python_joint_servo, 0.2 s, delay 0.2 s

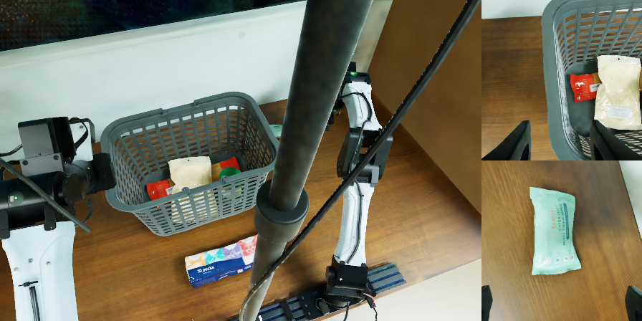R joints -24 139 136 -69 -30 -94, 531 -394 138, 45 34 -82, 88 -32 35, 95. L joints -6 76 104 -73 -1 -2, 319 226 377, 70 -5 -71, -6 -100 1, 41. Camera -110 53 886, 57 -18 -80, -31 -95 0
right.servo_j([-0.412, 2.426, 2.366, -1.197, -0.522, -1.639])
right.gripper.move(0.095)
left.servo_j([-0.097, 1.334, 1.820, -1.274, -0.015, -0.026])
left.gripper.move(0.041)

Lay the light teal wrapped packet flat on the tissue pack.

right.servo_j([-0.416, 2.489, 2.409, -1.217, -0.574, -1.708])
right.gripper.move(0.096)
left.servo_j([-0.071, 1.346, 1.838, -1.302, -0.007, 0.013])
left.gripper.move(0.042)
